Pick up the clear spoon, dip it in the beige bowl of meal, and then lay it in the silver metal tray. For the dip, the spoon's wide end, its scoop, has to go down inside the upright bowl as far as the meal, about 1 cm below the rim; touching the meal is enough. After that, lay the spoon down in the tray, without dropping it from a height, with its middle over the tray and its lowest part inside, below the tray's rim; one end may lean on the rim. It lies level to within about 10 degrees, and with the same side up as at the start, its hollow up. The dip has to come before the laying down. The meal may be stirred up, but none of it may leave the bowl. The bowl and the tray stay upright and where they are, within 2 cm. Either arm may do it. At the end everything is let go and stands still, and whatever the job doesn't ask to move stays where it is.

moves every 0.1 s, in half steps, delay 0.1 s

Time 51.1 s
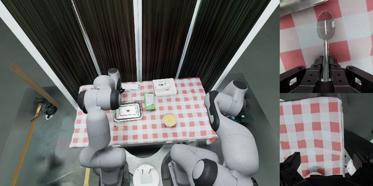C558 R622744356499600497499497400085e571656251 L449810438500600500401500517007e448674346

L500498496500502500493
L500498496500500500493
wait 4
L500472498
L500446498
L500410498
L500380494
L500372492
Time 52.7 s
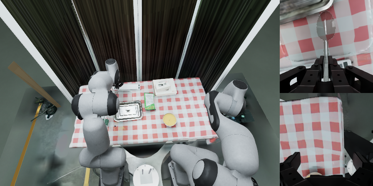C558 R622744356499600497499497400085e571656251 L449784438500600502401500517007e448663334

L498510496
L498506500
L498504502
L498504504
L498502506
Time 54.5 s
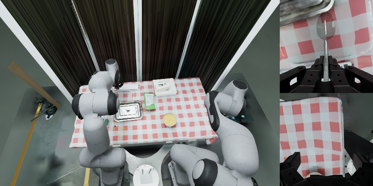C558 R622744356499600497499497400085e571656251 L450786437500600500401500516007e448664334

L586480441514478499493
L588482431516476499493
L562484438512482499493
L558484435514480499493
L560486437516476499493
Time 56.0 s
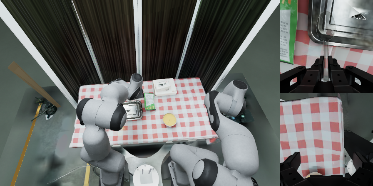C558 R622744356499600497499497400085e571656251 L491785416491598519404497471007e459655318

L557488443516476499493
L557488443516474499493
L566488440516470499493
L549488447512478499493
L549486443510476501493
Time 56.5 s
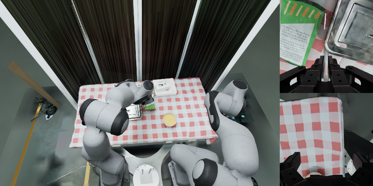C558 R622744356499600497499497400085e571656251 L505785408486596526410498456007e462655315

L552486441510474503493
L562484438512470505493
L553484449510478503493
L561484450510478505493
L561488452512476505493
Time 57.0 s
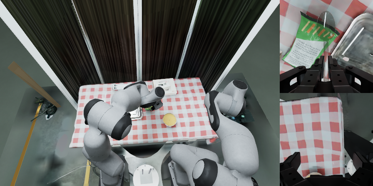C558 R622744356499600497499497400085e571656251 L515784400479593529418499443007e466655312

L569490448512472507493
L559496457510478505493
L565502458508480504493
L569510458506478504493
L577514454508476506493
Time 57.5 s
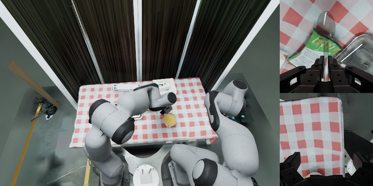C558 R622744356499600497499497400085e571656251 L526781392470590531427500431007e471656311

L564514462506480504493
L571520458504482504493
L569522458504482506493
L564522460502482506493
L562526460502484504493
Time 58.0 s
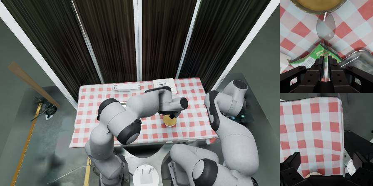C558 R622744356499600497499497400085e571656251 L538783385463587532436500423007e478659312

L556528463500486502493
L544528467498486502493
L532530474496490500493
L523530477496492500493
L515530479494494498493
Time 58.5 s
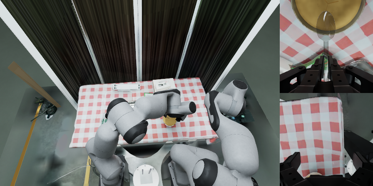C558 R622744356499600497499497400085e571656251 L545786382459585532440501420007e484663314

L511524479494494498493
L509522481494496498493
L509522481496496498493
L509520481496496498493
L509522481496496498493
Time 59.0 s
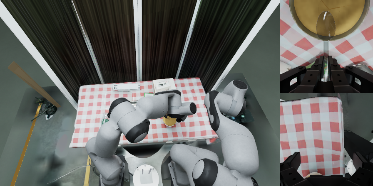C558 R622744356499600497499497400085e571656251 L546789381458585531441500419007e487665316

L509522483
L509518485
L509514485
L509512485
L509512485
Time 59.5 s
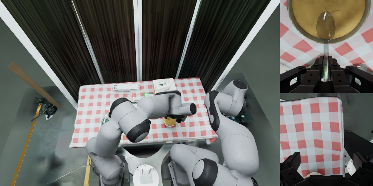C558 R622744356499600497499497400085e571656251 L546791381458585531441500419007e487665316

L507510486
L507510486
L505510488
L505510490
L502508492
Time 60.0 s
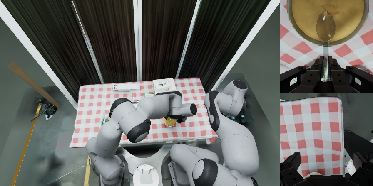C558 R622744356499600497499497400085e571656251 L547791380458586530442500419007e488666316

L500506496
L500504498
hold
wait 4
L488474503498500498493
L480448505
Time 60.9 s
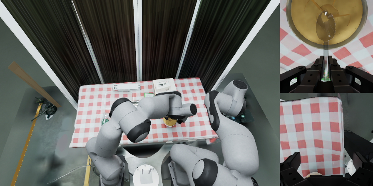C558 R622744356499600497499497400085e571656251 L547792379459586529442500418007e487665316

L451442511496498494493
L423438517494498492493
L397440522495496490493
L409448517496498494493
L403456514496498492493
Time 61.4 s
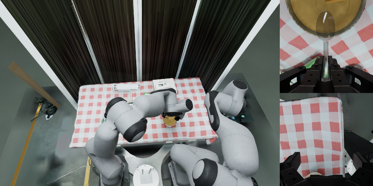C558 R622744356499600497499497400085e571656251 L541789382461589524446500416007e482662316

L403464510494498492493
L395468510493498490493
L413470507494500492493
L409468509497498490493
L405468508495498490493
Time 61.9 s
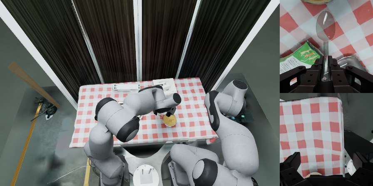C558 R622744356499600497499497400085e571656251 L525788386466592518451499413007e473657313

L395470510495496488493
L413470507497498490493
L411470507497498490493
L410470505495498488493
L399472506493496486493
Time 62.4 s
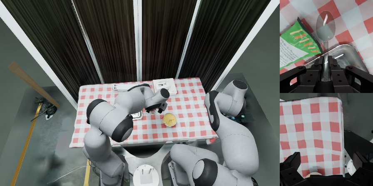C558 R622744356499600497499497400085e571656251 L513787389471595514455499411007e467655311

L418472503497498490493
L412472505497498490493
L412474503497498488493
L404474504495496486493
L422474499497498488493
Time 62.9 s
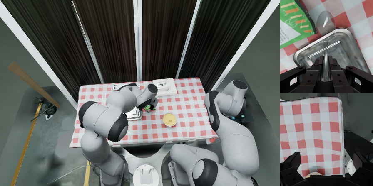C558 R622744356499600497499497400085e571656251 L497787393479597508461499408007e461653310

L418478501497498488493
L416482499497498488493
L406486502497498486493
L426484500499500490493
L426496498499500490493
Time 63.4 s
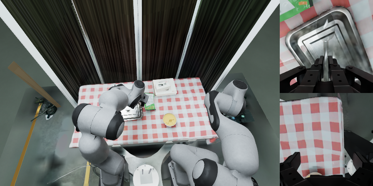C558 R622744356499600497499497400085e571656251 L482788396486599504467499406007e456652309

L428508498499500488493
L424518500497500486493
L424540500497500488493
L434554502497500490493
L456552501498502494493
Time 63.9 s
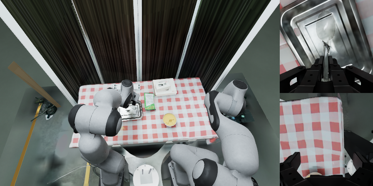C558 R622744356499600497499497400085e571656251 L469793397494600502471500404007e454653312

L474554500
L486550499498506498493
L490538499498506498493
L492532500500506498493
L492524502500506498493
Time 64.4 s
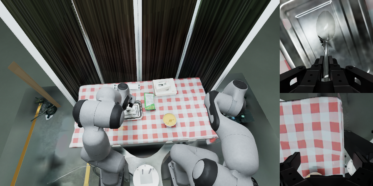C558 R622744356499600497499497400085e571656251 L466802397495600501472499404007e456655319

L494520502500508500493
L496512502500508500493
L498510502500508500493
L498510504500508500493
L500508504500508498493
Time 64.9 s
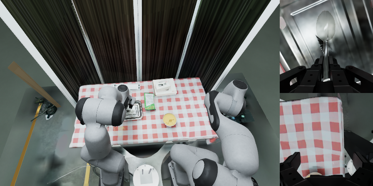C558 R622744356499600497499497400085e571656251 L466806397495600501473500404007e457657322

L500510504500508498493
L500512504500508498493
L500508504500508500493
L500502504500508500493
L500498504500506500493
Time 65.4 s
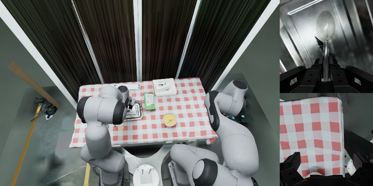C558 R622744356499600497499497400085e571656251 L465809397495600501473500404007e457658324

L502494506500506500493
L502494506500506500493
L502494504500506500493
L500494504500506500493
L500496500
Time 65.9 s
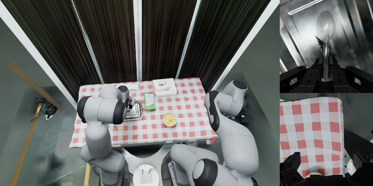C558 R622744356499600497499497400085e571656251 L465809398495600501472500404007e458658324

hold
hold
hold
hold
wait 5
L500496498498502500525
